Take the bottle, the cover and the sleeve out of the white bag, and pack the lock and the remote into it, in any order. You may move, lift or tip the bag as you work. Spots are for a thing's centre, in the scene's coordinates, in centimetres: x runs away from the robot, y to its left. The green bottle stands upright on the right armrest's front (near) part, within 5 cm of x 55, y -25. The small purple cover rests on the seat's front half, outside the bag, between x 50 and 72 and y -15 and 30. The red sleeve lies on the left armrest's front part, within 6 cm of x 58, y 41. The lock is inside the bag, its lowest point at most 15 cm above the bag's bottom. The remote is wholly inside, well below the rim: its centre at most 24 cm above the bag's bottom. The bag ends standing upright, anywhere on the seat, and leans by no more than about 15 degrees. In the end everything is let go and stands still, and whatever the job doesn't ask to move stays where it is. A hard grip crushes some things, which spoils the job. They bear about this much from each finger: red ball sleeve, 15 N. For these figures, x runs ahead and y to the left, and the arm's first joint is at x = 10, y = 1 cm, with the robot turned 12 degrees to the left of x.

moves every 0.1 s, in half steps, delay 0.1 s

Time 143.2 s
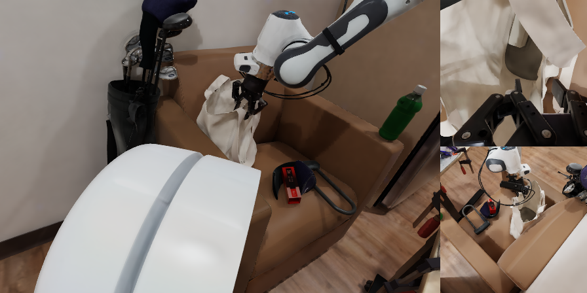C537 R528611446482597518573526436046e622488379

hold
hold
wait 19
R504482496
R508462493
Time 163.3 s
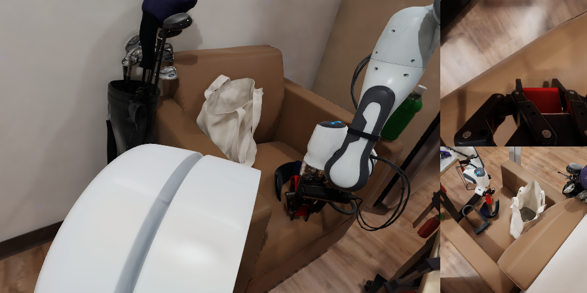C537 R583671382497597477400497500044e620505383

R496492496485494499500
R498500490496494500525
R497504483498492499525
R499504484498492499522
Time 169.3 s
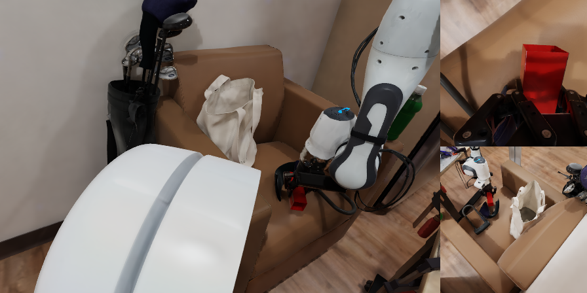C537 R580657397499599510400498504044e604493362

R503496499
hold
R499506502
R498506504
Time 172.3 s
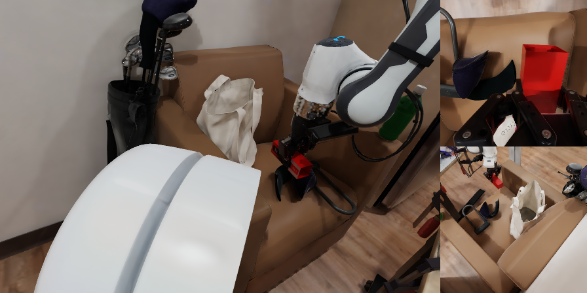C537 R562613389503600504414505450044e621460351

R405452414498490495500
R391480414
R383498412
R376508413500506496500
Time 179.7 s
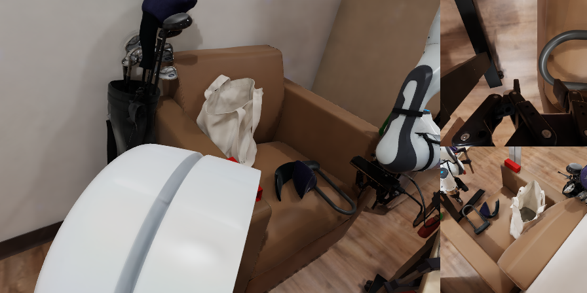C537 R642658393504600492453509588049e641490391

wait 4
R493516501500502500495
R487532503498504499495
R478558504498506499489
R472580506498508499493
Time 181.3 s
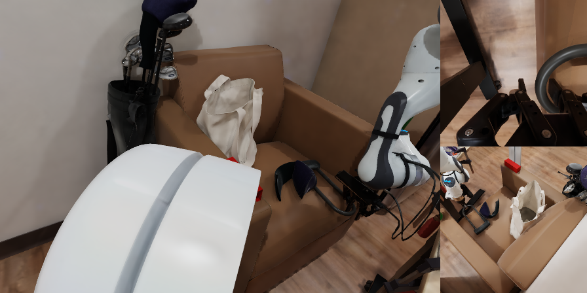C537 R637678394502600491456509589037e639510395

R500536500
R501530503
R501528503
R501524503
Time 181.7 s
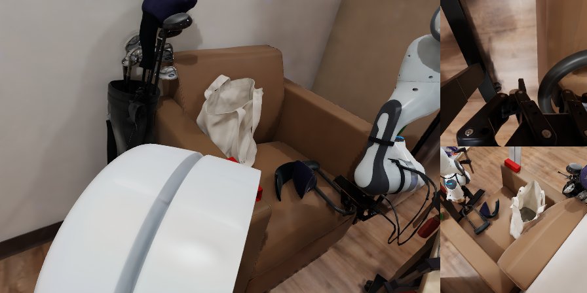C537 R637683394502600491456509589037e639515395

R502522501
R502522501
R502522501
R502520501
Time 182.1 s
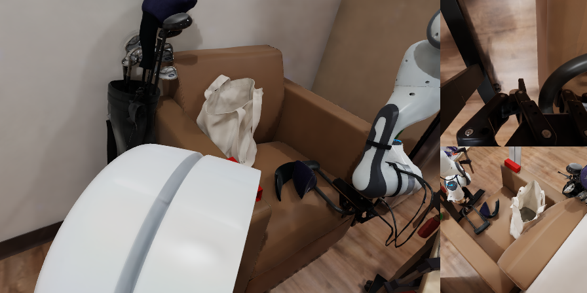C537 R637686394502600491457509590037e639518395

R502514501
R502508501
R504504502502500496464
R504502502502500496464
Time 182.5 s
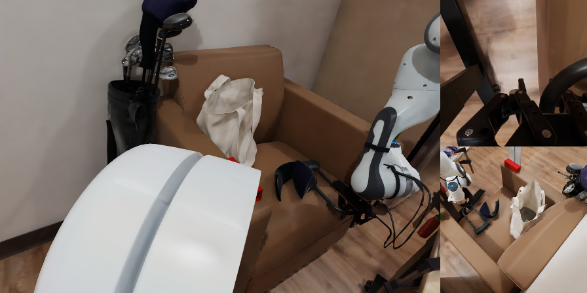C537 R637688394502600491457509590034e639520395

R504500500502500496467
R508500497500500496477
R509500496499502497480
R509500496499502497480
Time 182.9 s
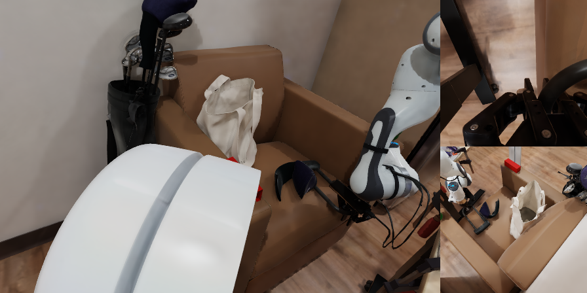C537 R636688394503600492456509589020e638520394

R509500496499502497480
R509500496
R509500496
R509500496
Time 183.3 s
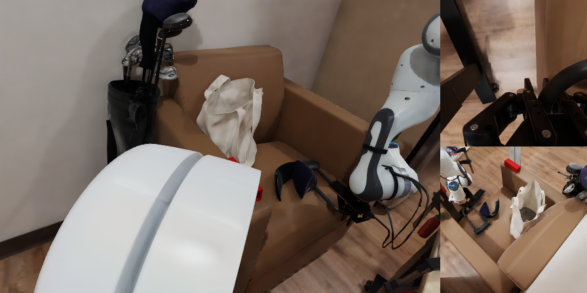C537 R636688394503600492456509589020e637520394

R509500496
R509500496
R507500495
R506500496
R506498496
R506498496
R506498496
R506498496
R506498496
R505478498
R506456501
R507416504
R504378509
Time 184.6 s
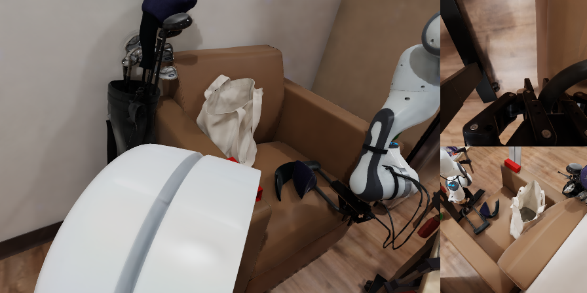C537 R638687394504600492457509590020e637517394

R495350518
R489332526
R483326534
R476326539
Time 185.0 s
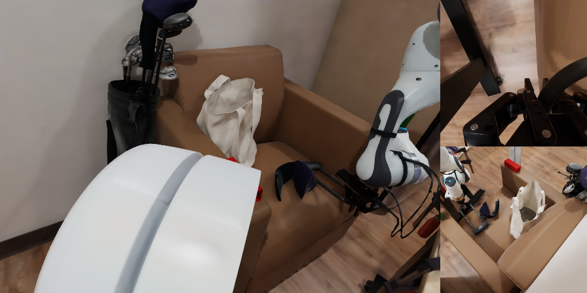C537 R639670397505599491459510591019e637502392

R466330545502496505490
R459336549504494506490
R451342556507492508490
R447348561511490510490
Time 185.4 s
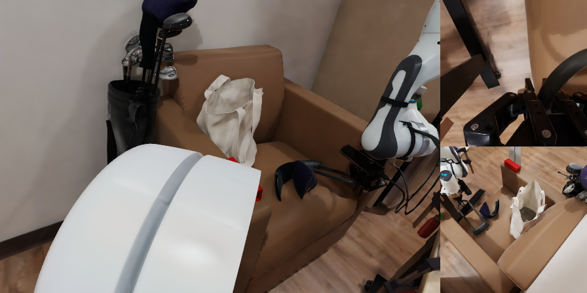C537 R637651405505600493461508592018e638483386

R441354567519490512490
R439360572522490514490
R438370578528488516490
R437374585531488518490
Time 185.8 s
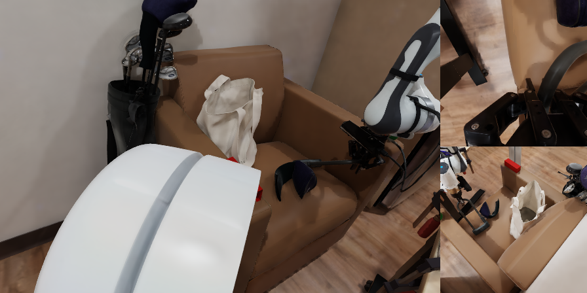C537 R631636416500600502461498592017e640471379

R436384591541488521490
R500500500500500500490
R500500500500500500490
R500506496
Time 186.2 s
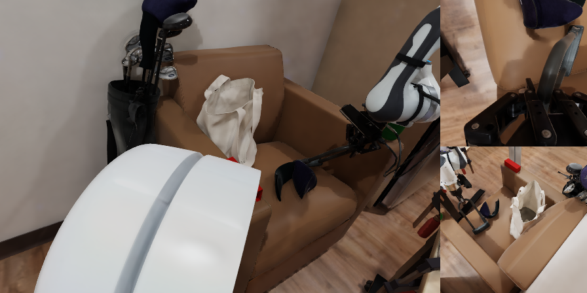C537 R629630421498600509465491593017e642466376

R485494508502492501490
R480490512504490502490
R480490512504490502490
R480490512504490502490
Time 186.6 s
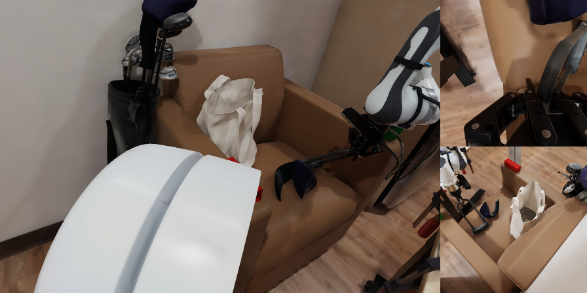C537 R630631420498600509466491593017e641467377

R480490512504490502490
R468470524508484506490
R457448536512476508490
R444430552519474512490
R435416566523472516490
R432408580534478522490
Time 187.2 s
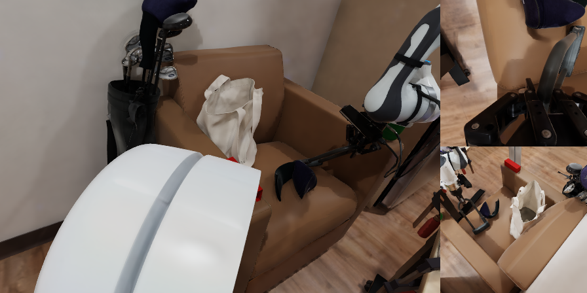C537 R625627424495599514459486590016e643466376

R437408589544482524490
R445400586545486525490
R449396578545488523490
R454382560532490516490
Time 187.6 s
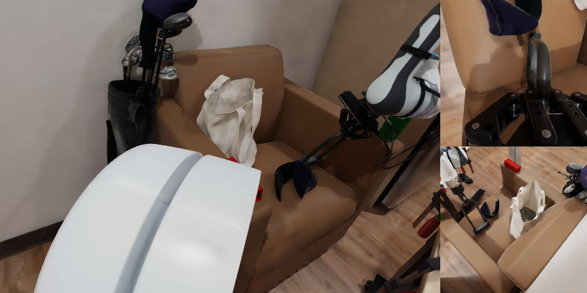C537 R617617435484594531459465584015e648464377

R458368548521492511490
R456348534514492507490
R455326527512490504490
R452304516510490503490
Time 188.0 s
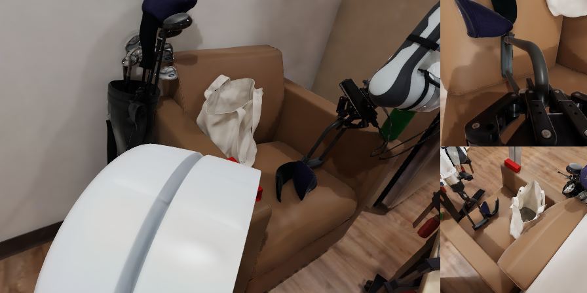C537 R613607439480592535458460582015e651458371

R445290508511488501490
R438284498509484500490
R437284488509484500490
R435286483508486502490
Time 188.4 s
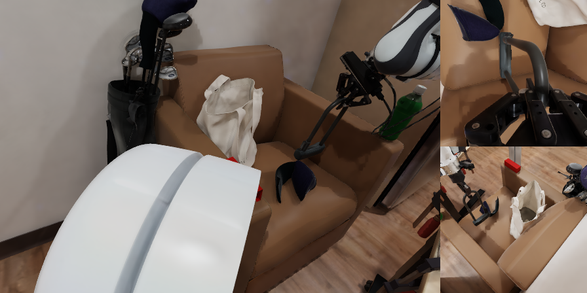C537 R605586440480592533452462579015e651447354

R437292479507488504490
R438300480504488504490
R441304484505488503490
R430308496505488503490
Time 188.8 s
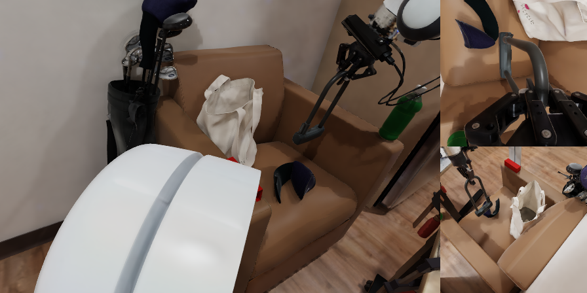C537 R595564434479593530447464577015e657439337

R416310507508488502490
R396320519508486502490
R382332525506482501490
R368350534505480498490
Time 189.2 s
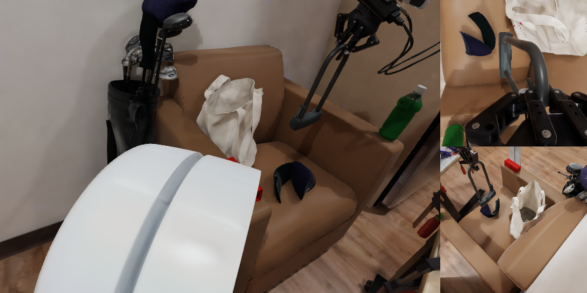C537 R583545432478594526441466573015e661437331

R358364540505480498490
R347382550504480500490
R339396557503480499490
R332404561503478499490
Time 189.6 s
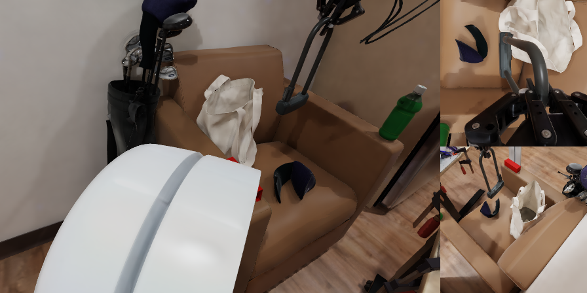C537 R565532432478595522434469569015e655439334

R331408564503478499490
R330410566503476499490
R329410568501476498490
R346420565502480501490
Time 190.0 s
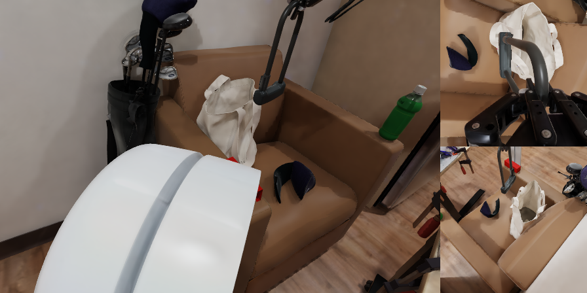C537 R543526435479596518427473563015e643444342

R362430565505486503490
R378442564506492505490
R388448562507494504490
R393452560506496505490
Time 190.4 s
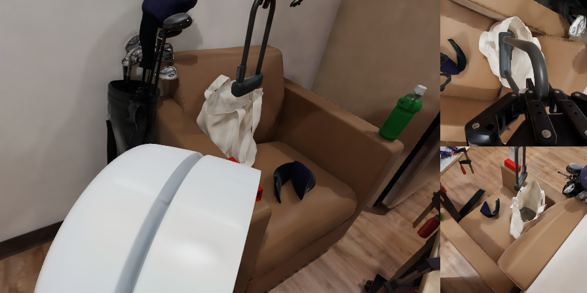C537 R526523440479597516423474559015e630454351

R394452558506498505490
R420452551506500505490
R446452544505502507490
R469450538505504507490
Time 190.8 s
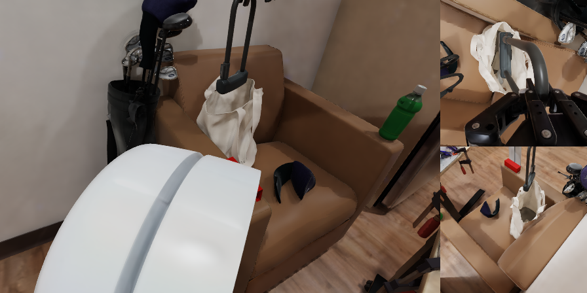C537 R515524443480597515422475557015e621463356

R484448532505504507490
R492446529505504507490
R495446527505504507490
R496450525505502507490
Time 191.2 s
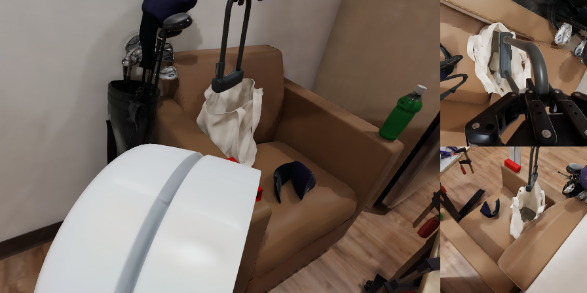C537 R513522445479597516423474558015e619466358

R496462521504502504490
R496478512
R496494504
R494504499
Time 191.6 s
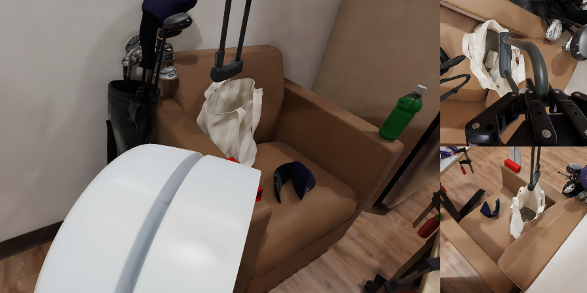C537 R513516447477596518424471558015e619466359

R496508498
R500504500
hold
R504496502
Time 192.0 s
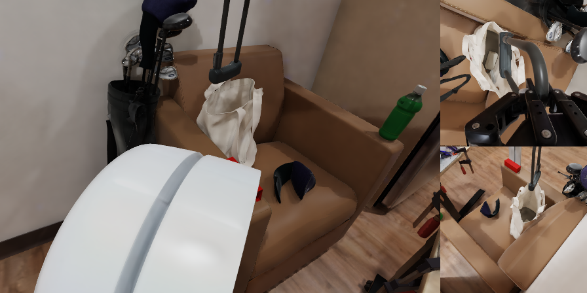C537 R512518447477596517424472558015e619467359

R504494502
R502496501
hold
hold
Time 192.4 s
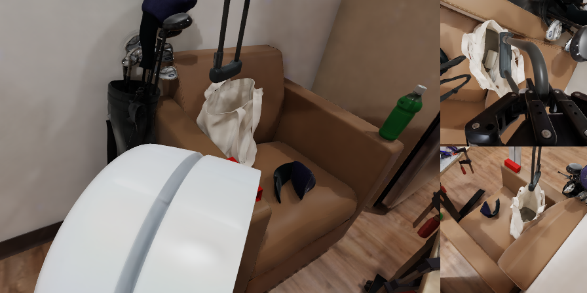C537 R513517447478596518424471558015e619468359

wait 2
R508524511498502499490
R512550522495504497490
R516574531491506495490
R515592537487508495490
R508604533488508496490
R498608526489506499490
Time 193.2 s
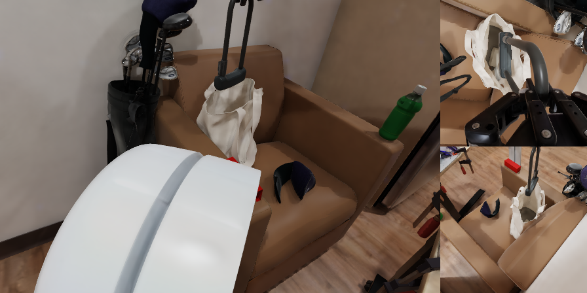C537 R517528452482597515425476562015e618471362

R487612513491504500490
R479614505492504503490
R478618500494504504490
R479622496496504504490
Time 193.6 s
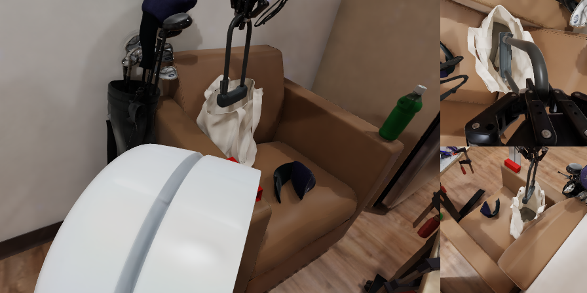C537 R517545455485598513426480564015e616477365

R486628493496506503490
R491632491496508500490
R495634488496510500490
R496636487496510500490
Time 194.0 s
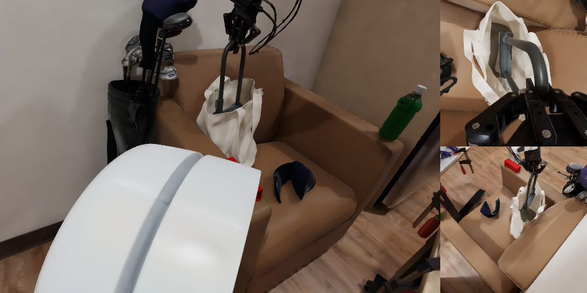C537 R515564455485598513428481567015e613484367

R496636489496510498490
R498636490496510498490
R498630490496510498490
R496624494499510497490
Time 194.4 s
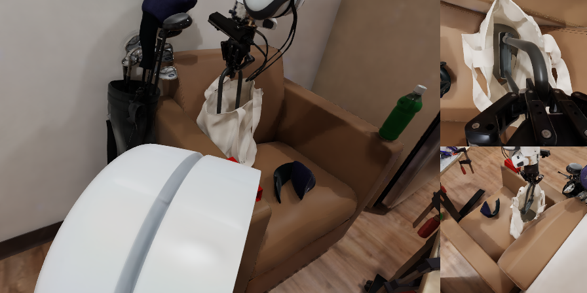C537 R515584454487598511431483570015e610491369

R496610496499508497490
R494596499
R490586502
R492582503501504498490
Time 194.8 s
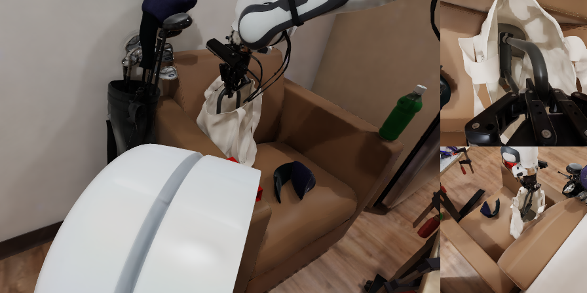C537 R516600453488599511433484573015e608500370

R492576503
R492576503
R490564502
R491554500
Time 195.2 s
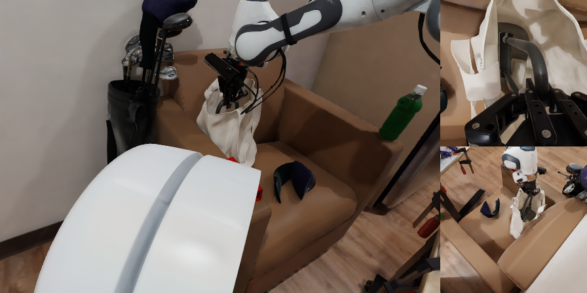C537 R515610454489599511434485573015e607508371

R493546501
R494542499
R496540500
R496542498
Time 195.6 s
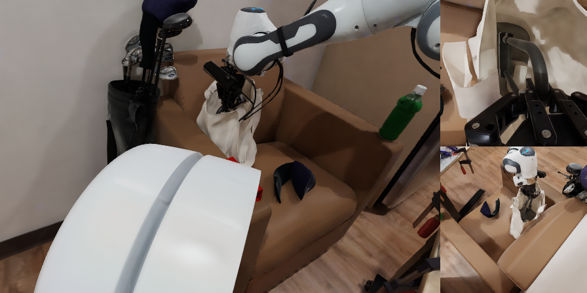C537 R514615454489599511434484573015e607514371

R499536497
R499530497e497536496
R499520497e497528496
R502516496
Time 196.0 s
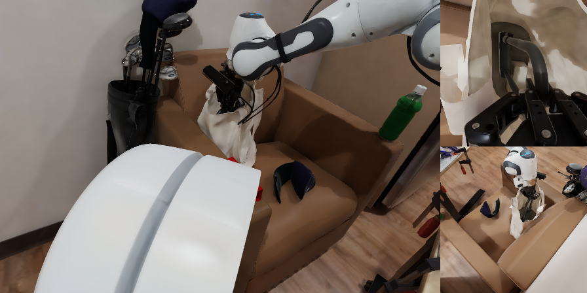C537 R514618454489599512434484573015e607517371

R503514495
R503514495e497518496
R503512495e497518496
R503512495
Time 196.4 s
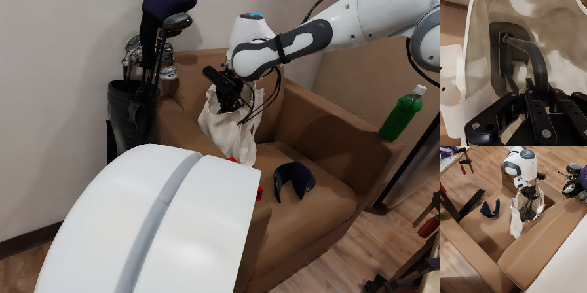C537 R514618454489599512434484574015e607517371

R503512495e499516497
R503510495e500514500
R502506496e500512500
R502506496e502512501
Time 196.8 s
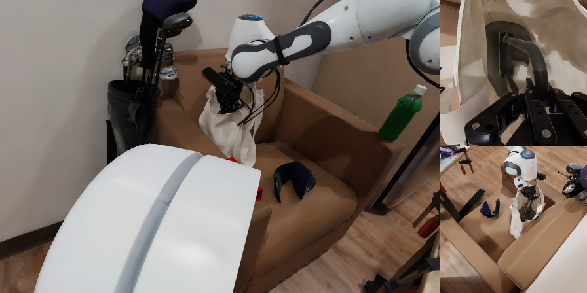C537 R514619454489599512434484574015e606518371

R502506496e502512501
R502514496e502520501
R502522496e504528502
R502522496e504528502
R502520496e504528502
R504520497496500498516e504526502
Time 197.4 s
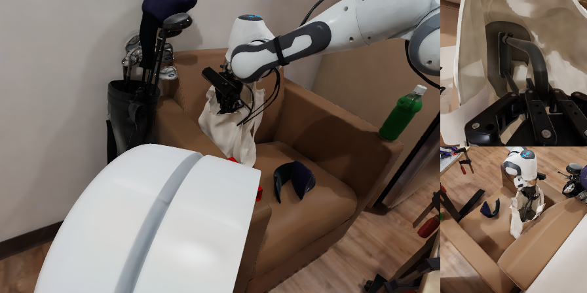C537 R514619454489599512434484574015e606519371

R504520497496500498516e504524502
R504520496496500498516
R510522494496500498508
R513524493
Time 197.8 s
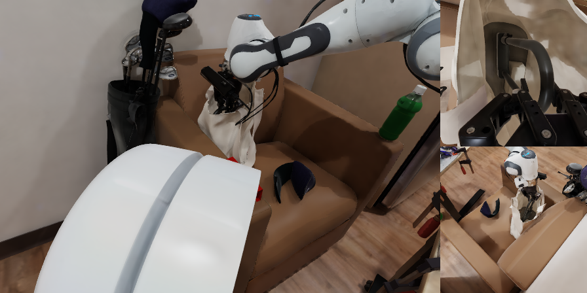C537 R513618454488599513434483573031e606520371

R513524491
R513522493
R513522493
R513522493
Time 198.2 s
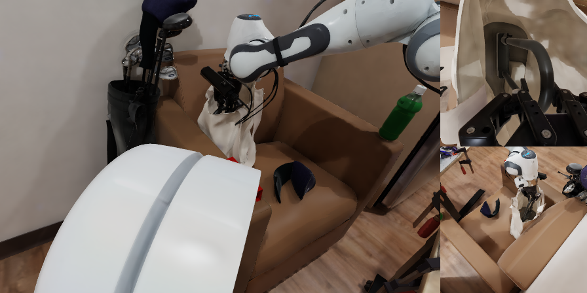C537 R513618454489599513434483573031e606521371

R515522492
R515522492
R516500490
R518480487
R521458486
R522438482
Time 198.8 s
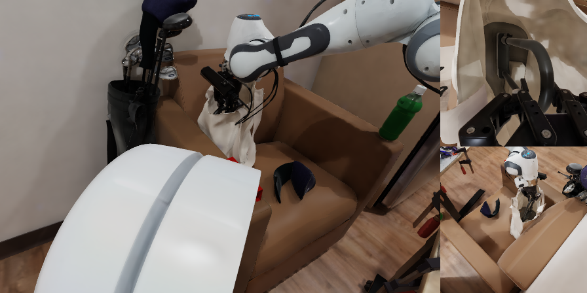C537 R513618454489599512434483573031e606519371

R522420482
R526412480
R531400480
R535394480
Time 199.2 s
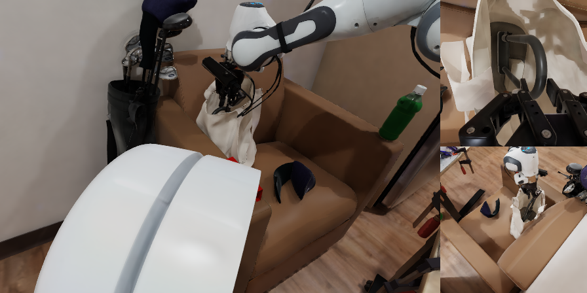C537 R514608455489599512435484574031e607509370

R542386479
R549382478
R562370471503496499537
R572362465505494503537
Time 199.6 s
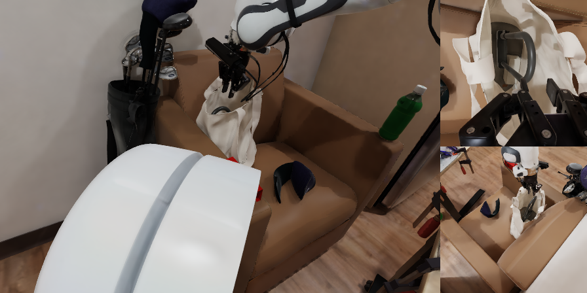C537 R516592455488598513436482575033e609495369

R572372460507494504540
R571388457509494505540
R558426460506494501535
R548460464505494498525
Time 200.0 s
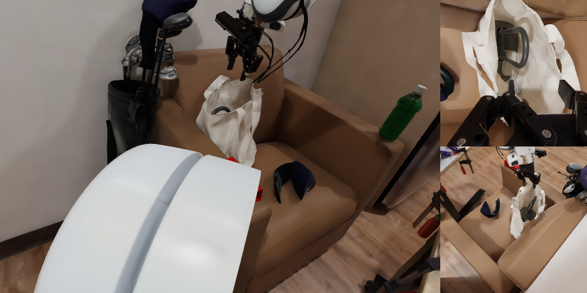C537 R521576453485598515436478574072e613480365

R537484472504494497516
R526494480505494498506
R521494486505494498500
R519490489505494498500
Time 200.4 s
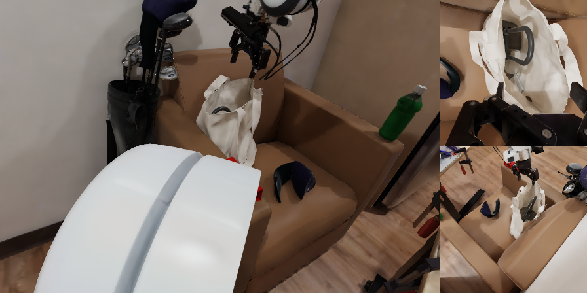C537 R523575451484598515436478574088e616474363

R521492486504494497500
R521498486
R520510488
R513516491
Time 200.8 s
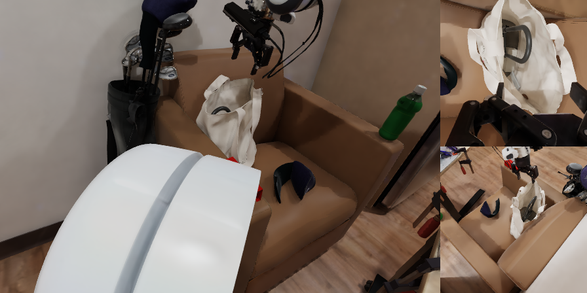C537 R525572450484597517434477572088e617472362

R506516496
R500510500
R496504503
R494500504
